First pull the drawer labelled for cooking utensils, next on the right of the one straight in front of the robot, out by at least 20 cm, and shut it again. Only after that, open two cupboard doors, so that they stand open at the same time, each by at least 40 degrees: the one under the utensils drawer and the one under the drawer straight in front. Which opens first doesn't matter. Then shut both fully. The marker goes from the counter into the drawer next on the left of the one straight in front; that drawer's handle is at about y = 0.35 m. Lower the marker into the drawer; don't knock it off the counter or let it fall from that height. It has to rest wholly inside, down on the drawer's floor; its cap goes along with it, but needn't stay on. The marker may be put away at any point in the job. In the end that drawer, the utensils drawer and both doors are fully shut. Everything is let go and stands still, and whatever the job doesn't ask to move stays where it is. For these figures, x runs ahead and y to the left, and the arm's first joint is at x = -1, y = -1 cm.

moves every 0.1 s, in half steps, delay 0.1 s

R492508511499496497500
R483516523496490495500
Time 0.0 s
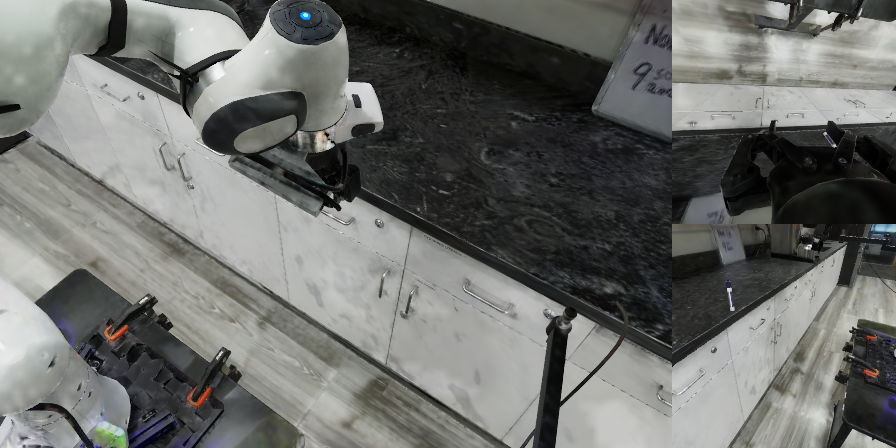C551 R490648389499596526416485552088e398547306

R471532543493482492494
R462544559491476486494
R461550566490474484500
R460554567489472483500
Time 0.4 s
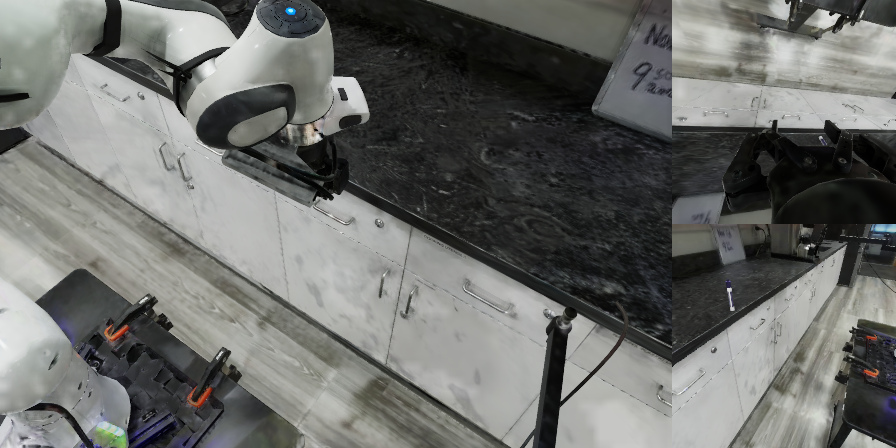C551 R485652395500597524412488546081e399547308

R461552566489472483500
R461552566489472483500
R474540550491480486500
R473540551492480485491
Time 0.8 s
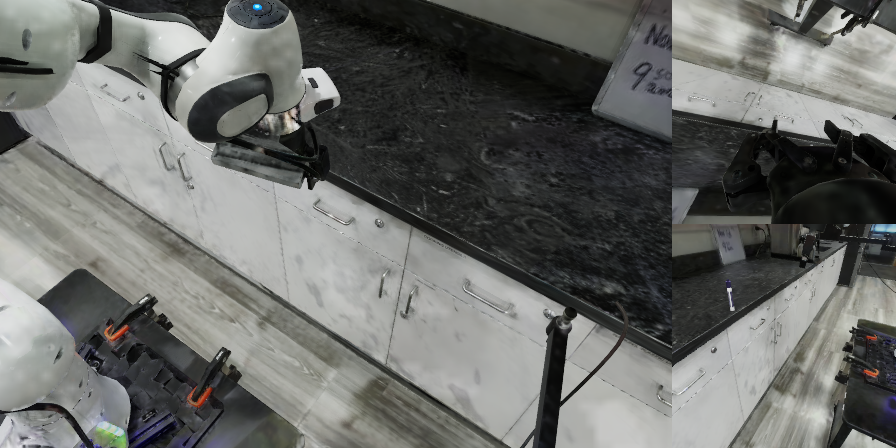C551 R478660405503598519406497533081e401546314

R471540555492478485491
R465546563490476484494
R470538552491482486500
R470540554491482486496
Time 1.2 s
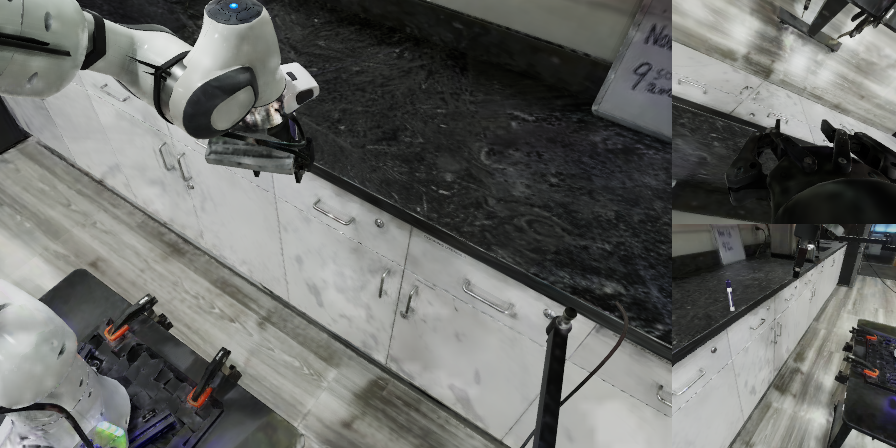C551 R472666413507599515402504521072e403546320

R471540559492480485495
R467544568490476484500
R474534559493482487500
R474538563493482487500
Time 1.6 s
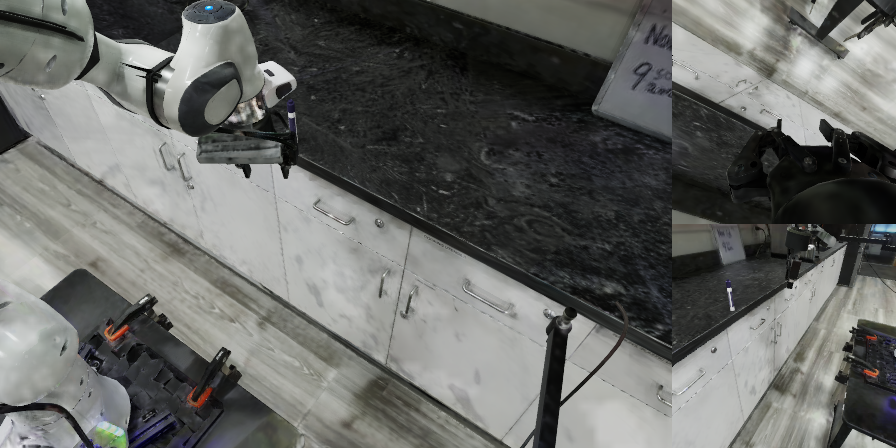C551 R466672420512599512401510510068e405547327

R476540567492480485500
R470544575490476484500
R476536564493482487500
R472538567496482487492
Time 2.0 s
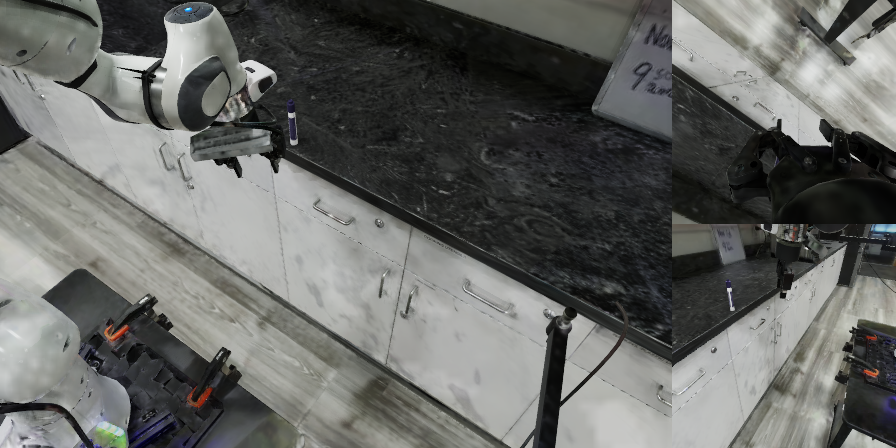C551 R461677426516598509401516499068e406548334

R473538569496482482492
R466542575497480480494
R471534564498484483500
R464536565500486482500
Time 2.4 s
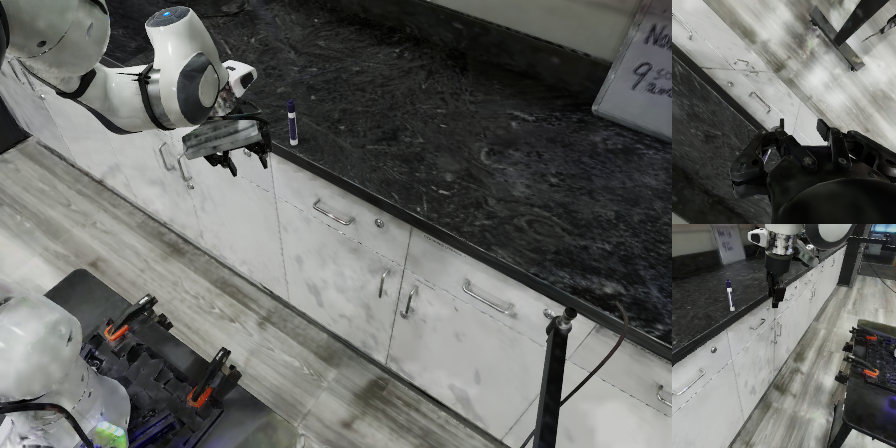C551 R455683436523597508404524487060e408550343

R463536566503486477500
R453538573505484473500
R464530560507488479500
R461532561507488479494
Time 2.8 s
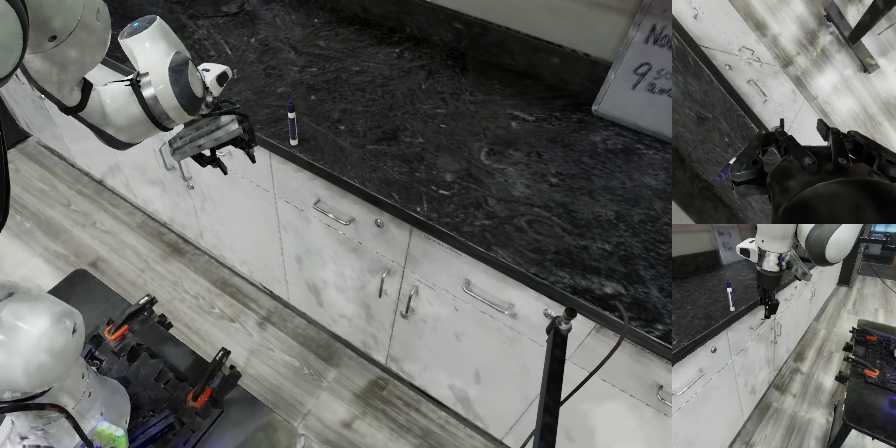C551 R447689443532594510408534479060e407553350

R465532563508488475494
R458536571509486471500
R465530558508490477500
R463532562508490477500
